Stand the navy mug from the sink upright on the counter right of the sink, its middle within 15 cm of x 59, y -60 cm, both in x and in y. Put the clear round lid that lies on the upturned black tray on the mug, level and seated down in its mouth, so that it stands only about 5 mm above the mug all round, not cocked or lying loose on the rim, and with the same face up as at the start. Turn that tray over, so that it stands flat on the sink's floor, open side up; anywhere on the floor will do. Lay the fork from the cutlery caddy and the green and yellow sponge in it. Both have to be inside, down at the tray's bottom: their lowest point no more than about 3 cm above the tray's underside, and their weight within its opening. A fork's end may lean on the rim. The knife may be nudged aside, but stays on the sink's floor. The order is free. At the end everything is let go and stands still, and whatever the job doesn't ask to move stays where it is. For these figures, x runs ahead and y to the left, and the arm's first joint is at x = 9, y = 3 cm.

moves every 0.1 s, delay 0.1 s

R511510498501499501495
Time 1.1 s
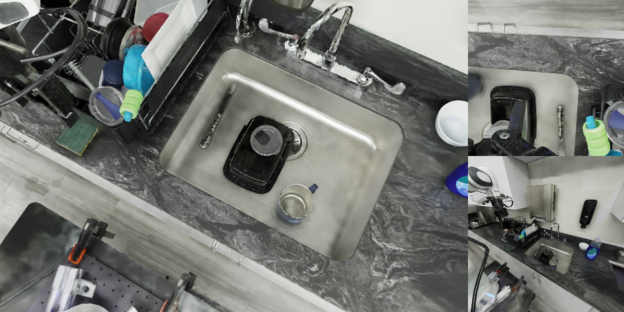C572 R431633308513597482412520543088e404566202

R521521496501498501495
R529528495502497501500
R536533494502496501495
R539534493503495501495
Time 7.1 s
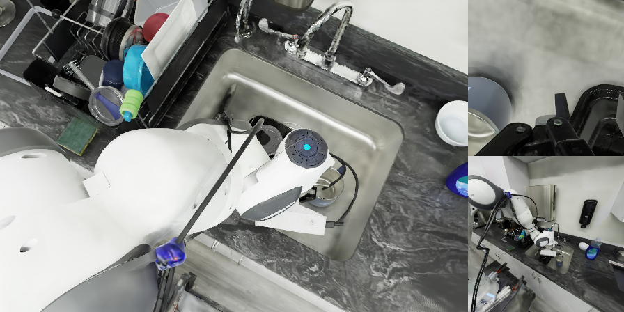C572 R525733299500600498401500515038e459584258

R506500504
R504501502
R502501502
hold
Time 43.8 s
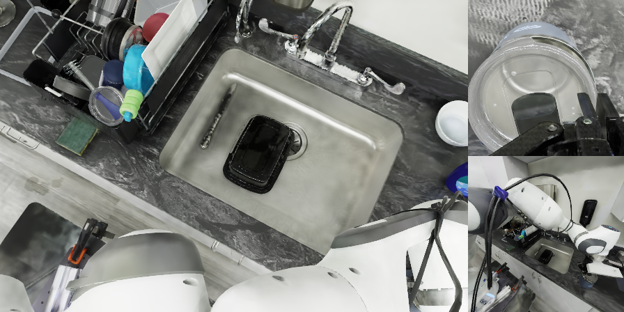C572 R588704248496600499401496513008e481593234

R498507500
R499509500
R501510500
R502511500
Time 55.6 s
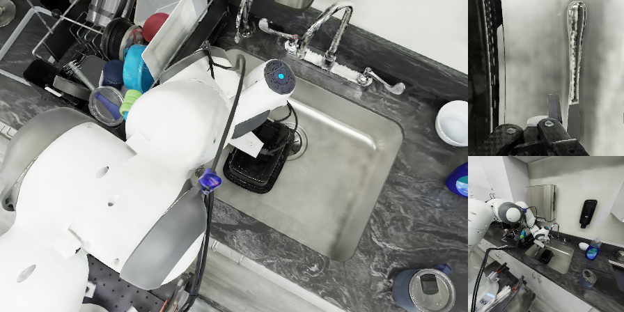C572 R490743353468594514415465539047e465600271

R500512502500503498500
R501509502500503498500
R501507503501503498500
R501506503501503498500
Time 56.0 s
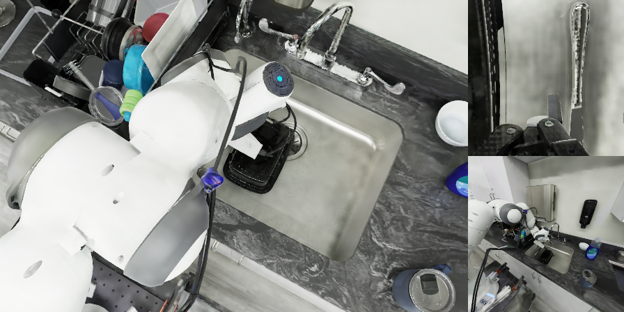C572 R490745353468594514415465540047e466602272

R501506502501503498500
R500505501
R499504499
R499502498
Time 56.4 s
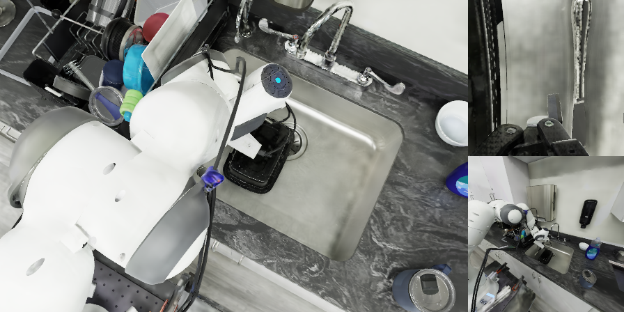C572 R490746354470594516415466541047e466602272

R500500497
R500499496
R500499496
R500498497
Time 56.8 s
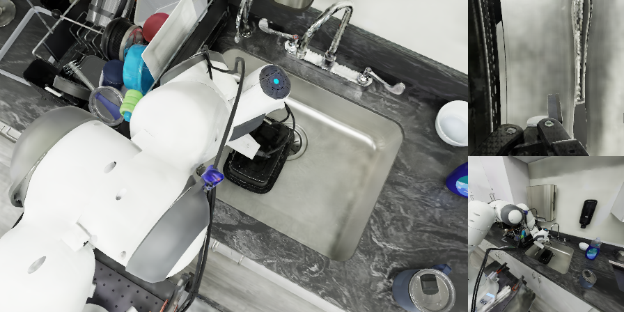C572 R490747354470594516416466541047e466603273

R500498498
R500497498
R499497499
R499497499
R499497499
R500497499
R500498499
hold
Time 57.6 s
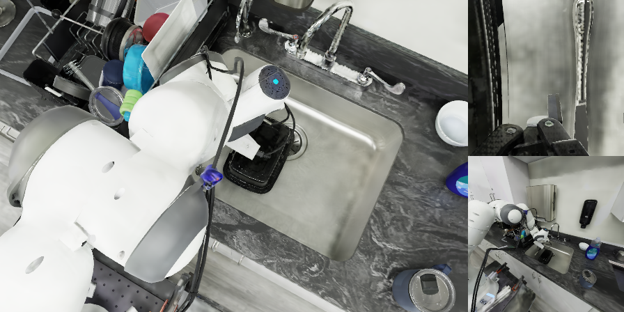C572 R490746354471594516415467541047e465602273

hold
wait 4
R500515500
R500530500
R500530501
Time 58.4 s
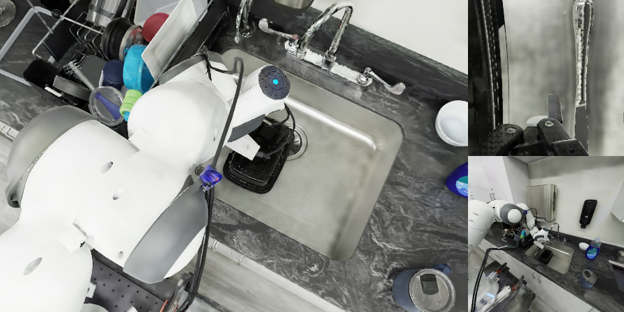C572 R490747353470594516415467542047e466603273

R508540499498500497500
R516545497497500494500
R518539500497500494500
R525532497495500491500
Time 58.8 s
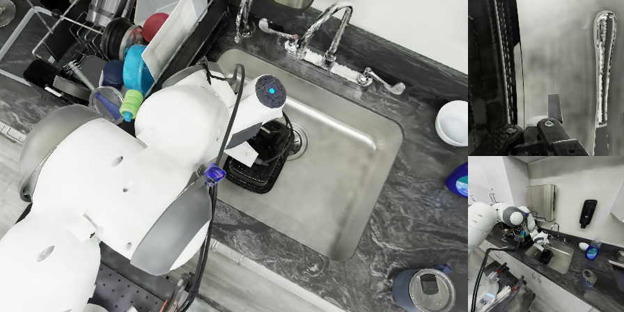C572 R491756350474596513415470544047e466606276

R532524494493500487500
R539518490491500484500
R541514488490500483500
R541514486490499483500
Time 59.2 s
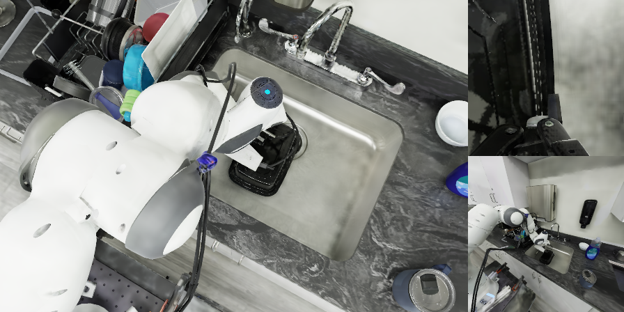C572 R501760346487599506413485547047e462609280

R542514485490499483500
R542515483490499483500
R542517483490499483500
R542518483491499484500
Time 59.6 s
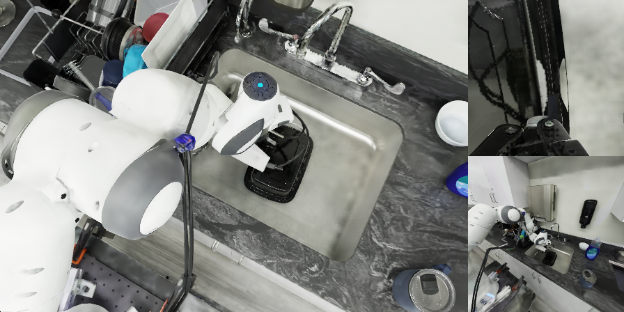C572 R510760341502600498412503548047e456610284

R550519478490498483500
R560519471492498485500
R571518465494498487500
R570518465495498489500
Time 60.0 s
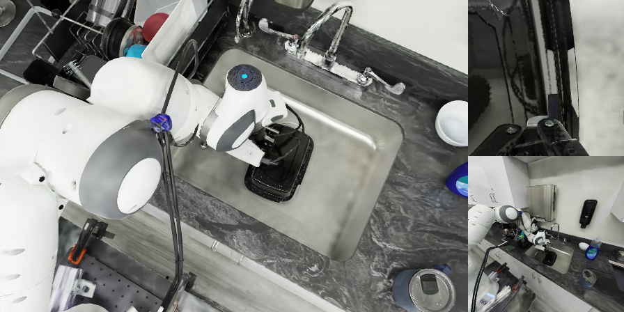C572 R514760340512599493413514547047e452611288

R566518466496499493500
R546517479498497498500
R529515492499495500500
R525515494499495500500
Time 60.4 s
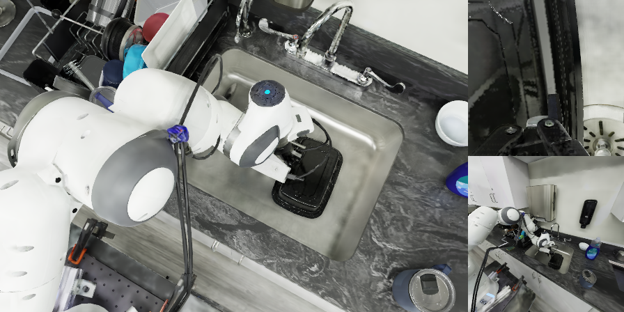C572 R532761330518598490416521550047e456614287

R522516494499495501500
R522516494499495501500
R518516495499495501500
R516515496499495501500
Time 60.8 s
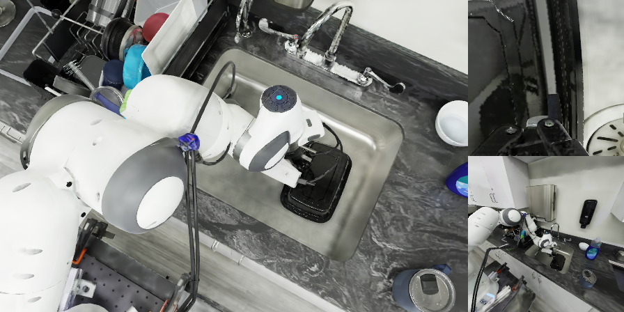C572 R537761327519598490416521550047e459615285

R513516497499495501500
R512516498499495502500
R511516499499495502500
R511516499499496502500
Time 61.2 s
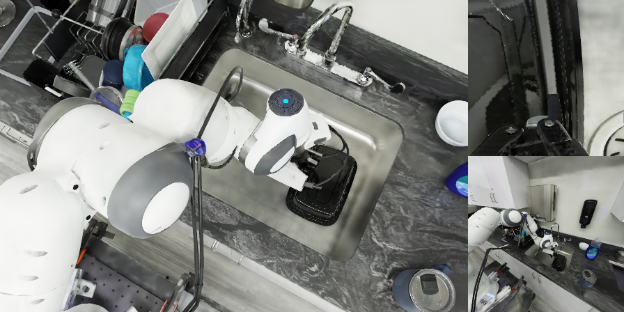C572 R540761326519598490416522549047e461616285

R511516499499496502500
R511516498499496502500
R509515499499495502500
R506515500498495502500
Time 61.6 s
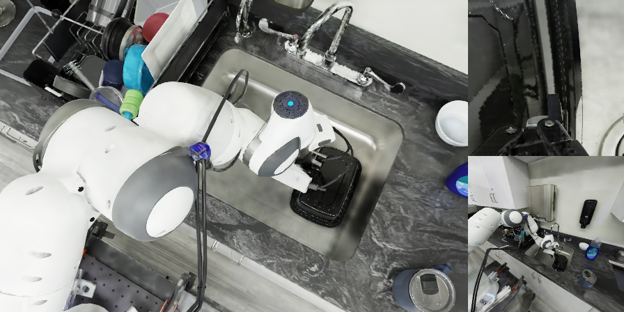C572 R543761325520598491416522550047e462616284

R504515501498495502500
R503516502498496502500
R502516502499496502500
R502515502499496502500
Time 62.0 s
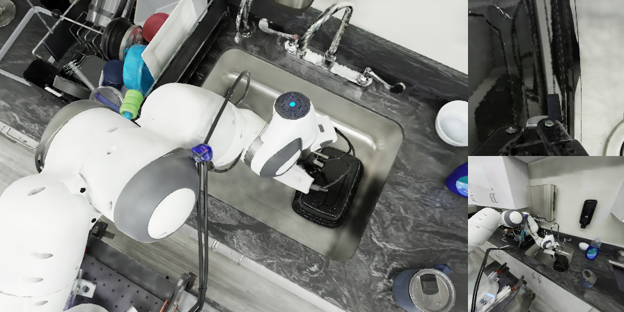C572 R543761325520598490415522549047e462617284

R502515501499496502500
R502515501499497502500
R501515500
R501515500
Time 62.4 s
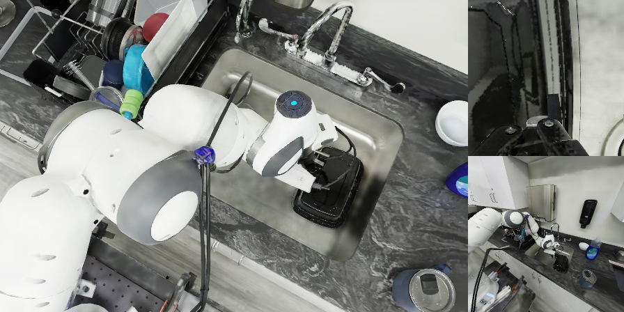C572 R543761325519598490414521547047e463617283

R501515500
R501515500
R498515502
R495515503
R492516505
R490516506
R489516508
R492511509
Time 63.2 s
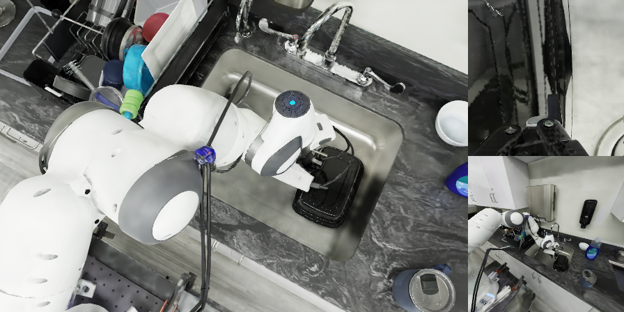C572 R541763326518598490413520546047e463618284

R496505510
R499502508
R500501506
R500501504
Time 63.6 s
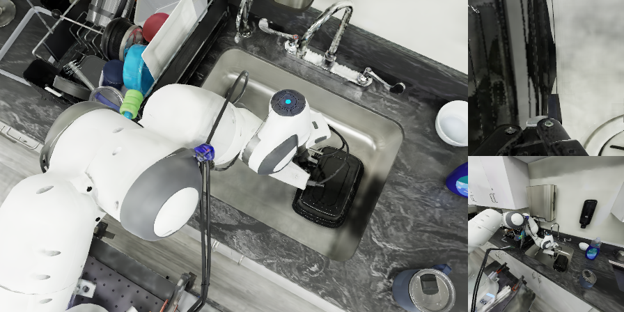C572 R540764327518598490413520545047e463619285

R500502503
R500502502
R500502502
R500502501
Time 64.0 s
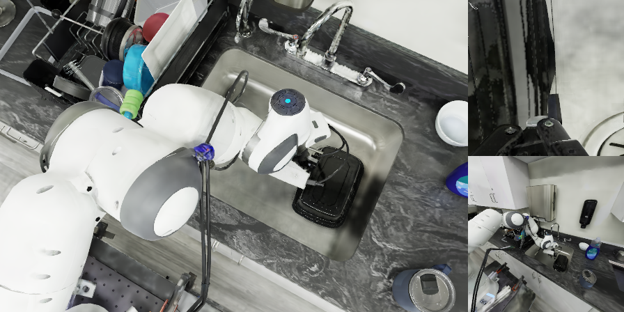C572 R540765328518598490413520545047e463619285

hold
hold
hold
hold
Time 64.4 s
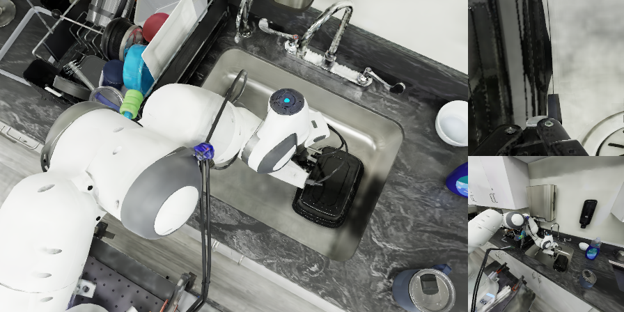C572 R540765328518598490413521546047e463620285

hold
R503499498
R506499496
R506499496
R508499495
R509499494
R508500495
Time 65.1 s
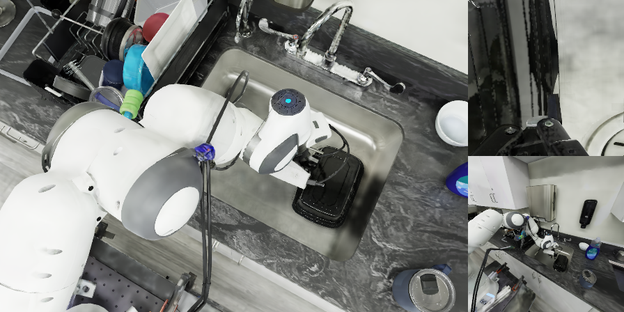C572 R541765328519598490414521546047e463620285

R508500494
R509500494
R507500495
R505500496
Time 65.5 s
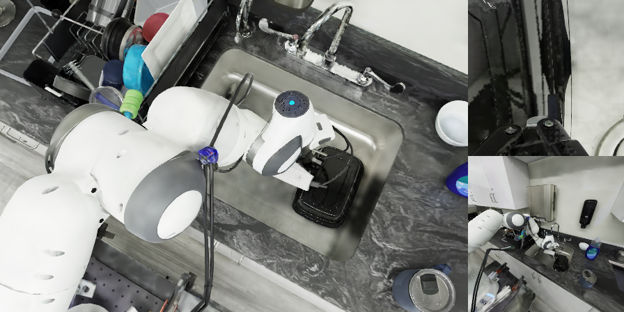C572 R543764326519598490414522547047e464620284

R503500497
R503501497
R503501497
R503501497
R503500497
R503500497
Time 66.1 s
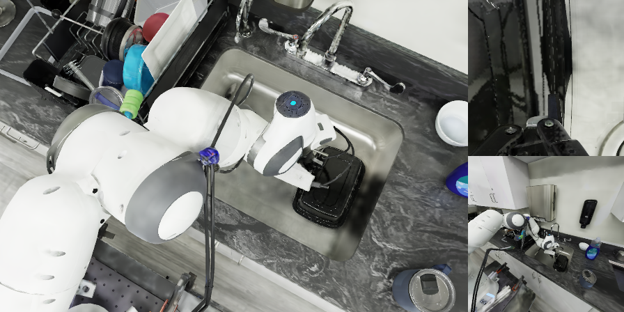C572 R543764327519598490414521546047e464620284

R503500497
R503500497
R503500497
R503500497
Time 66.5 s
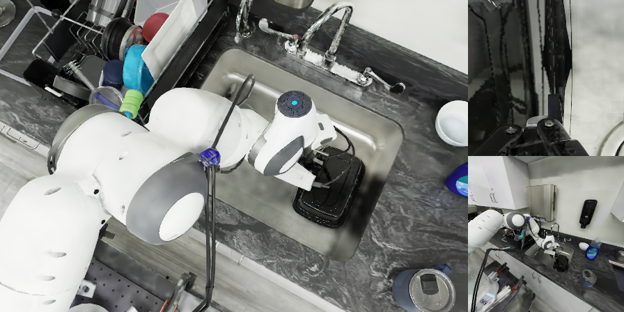C572 R543764326518598490413521545047e465620284

R507496494
R512491491
R516485487
R520479484
R524473480499501497500
R527469477497501494500
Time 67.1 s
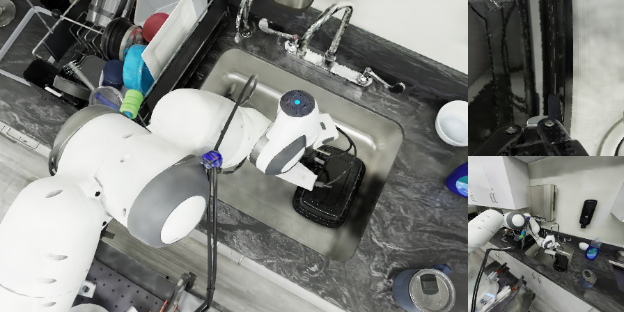C572 R544762327517598490413519546047e464619283

R530468472493500488500
R531469466489500481500
R534471461486501476500
R536474459485502472500
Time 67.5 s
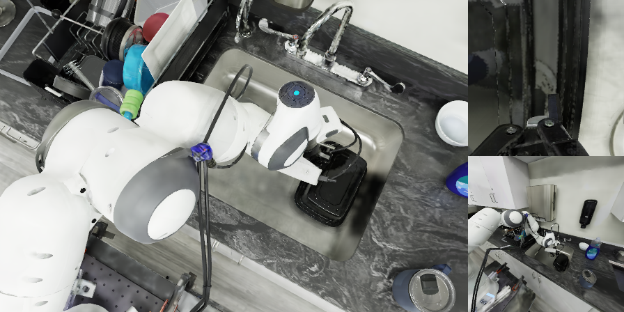C572 R548755326527595485415531543047e459617286

R540476459485502471500
R542480460486502471500
R543482463488501475493
R542485464491501479493
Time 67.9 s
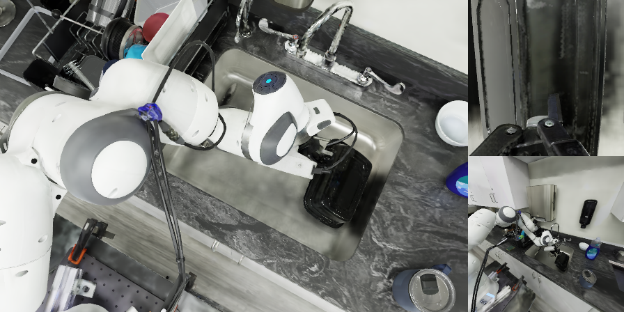C572 R555746321548583473426556537045e447618293

R538488467494501485491
R533491471497501490500
R500500500500500500500
R500500500
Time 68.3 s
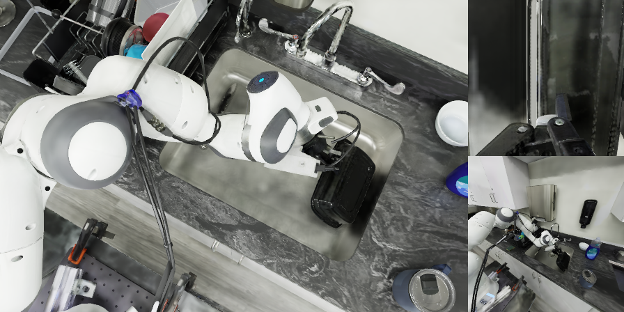C572 R561741318556577470430563534037e442621295

R497503502
R496503501
R496503501
R500502498501502499500
R504502495501502498500
R504502495501502498500
R507501493501503497500
R509501492501503496500
R512500490501503496500
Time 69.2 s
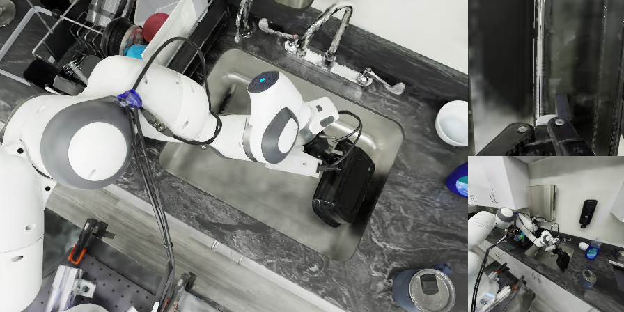C572 R561741318556577470431564534037e443621295

R512501490501503496500
R512501489500502496500
R513502489500502496500
R512503489500502497500
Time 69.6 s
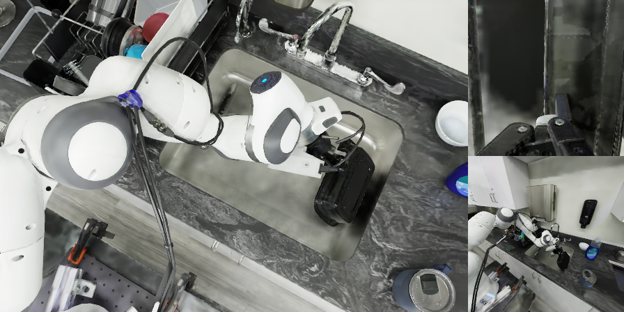C572 R564740317557576469432565534037e443622295

R509504491501502497500
R506505493501502498500
R503506495
R501507497
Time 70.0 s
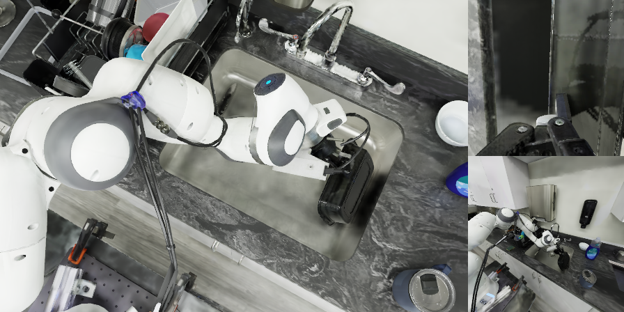C572 R566739316558575468433566534037e444622295

R500507497
R500507497
R500507497
R500507497
R500507497502501498463
R500507497502501498463
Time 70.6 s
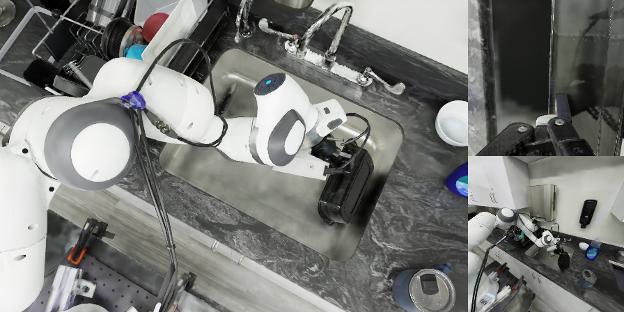C572 R566739316558575468433566534034e444622295

R500508497502501499466
R495512500502501500473
R491515503503501500477
R489516504503501501478
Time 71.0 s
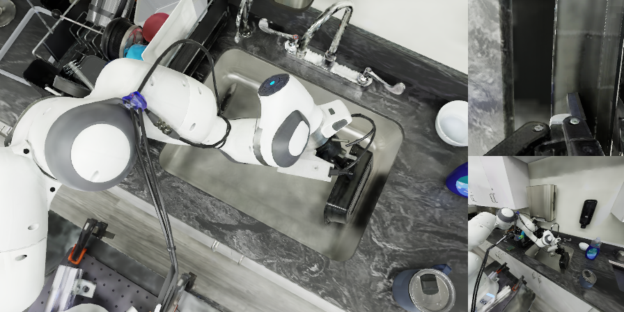C572 R569737314559574467434568533021e444622295

R489516504503501501479
R489516504503501501490
R489516504503501501490
R489516504503501501490
R489516504503501501490
R482502506505501504490
R476489508507501507490
R463486512511501514490
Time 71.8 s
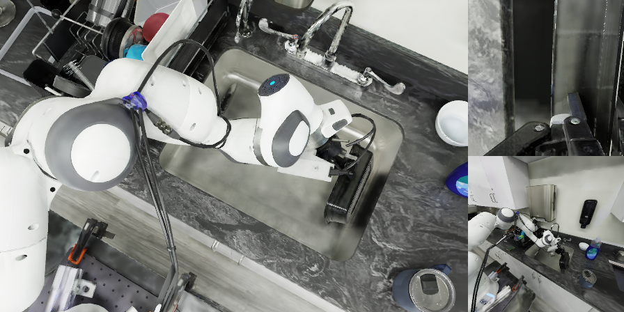C572 R569736314559574468434567533018e445620294

R450486515515501522482
R443488515517502527490
R443487515518502528490
R500500500500500500490
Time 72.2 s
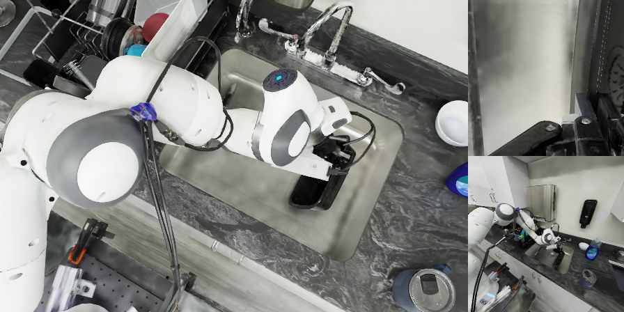C572 R559737318543587475423549541010e449612289

R500500500500500500490
R502505499497500497490
R496507506
R496502507
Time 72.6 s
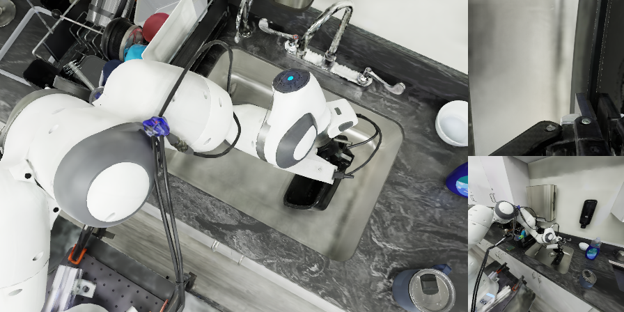C572 R560737316542587475422549539010e452609286

R497499506
R497497505
R496497504
R486494507504502502490
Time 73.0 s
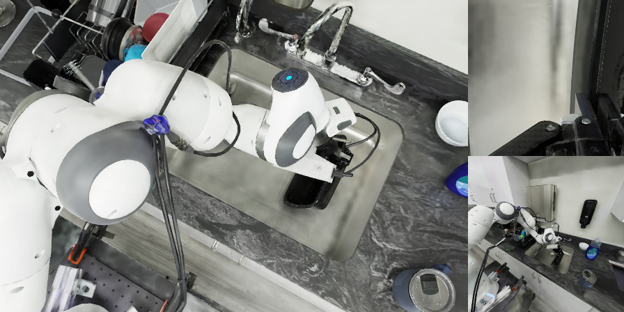C572 R560737318542587475422549540010e452610287

R477490509507501506490
R472488509508501508490
R467485508510501510490
R461489507512501516490
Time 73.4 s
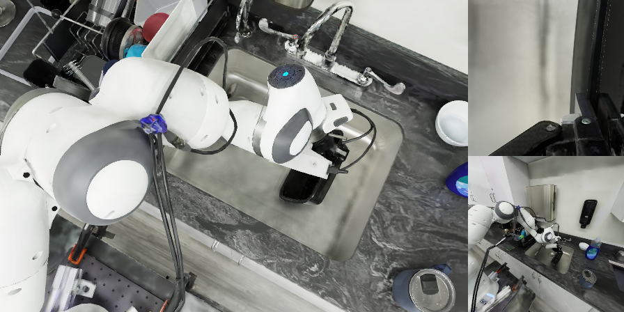C572 R556736321540589478422545543010e452607285

R455494507514501522490
R453498507516500526490
R454498508517499527490
R455499509518498527490
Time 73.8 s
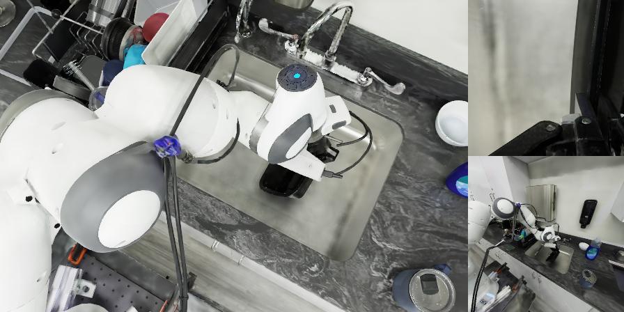C572 R545738324520597488416523549010e458602278

R455500510518498527490
R456502511518498526490
R458505511517498526490
R463514512517498525490
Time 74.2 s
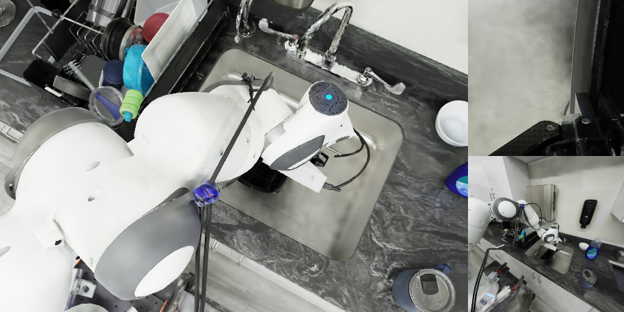C572 R534741325493600502414493550010e467600269

R469522513518498524490
R479531512515499520490
R487537511513499515490
R493533511509499510490
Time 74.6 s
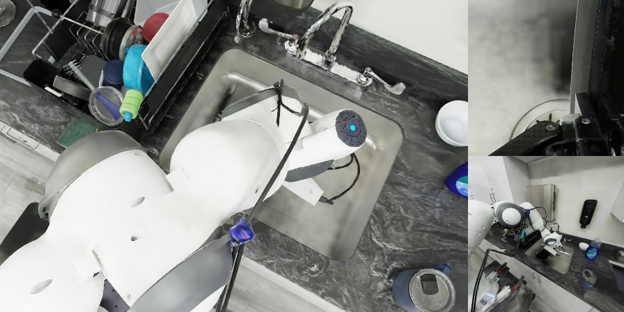C572 R526747325472595514418469548010e475604264

R496529512507499506490
R498522512506499504490
R499517512505499502490
R500512510505499502490
